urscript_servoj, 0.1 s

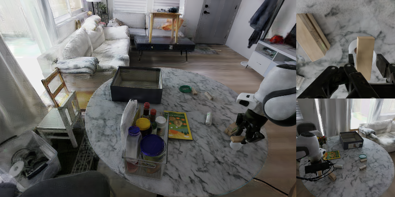R joints -20 3 1 -152 3 156 -76, 396 -136 68, -1 1 -100, -81 58 2, 42. Camera 361 470 583, 59 -53 -61, -63 -77 6
servoj([-0.3461, 0.0532, 0.0174, -2.6579, 0.0455, 2.7228, -1.3351])
rq_move(132)

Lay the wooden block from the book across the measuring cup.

servoj([-0.3446, 0.0629, 0.0168, -2.6552, 0.0395, 2.7381, -1.3292])
rq_move(120)
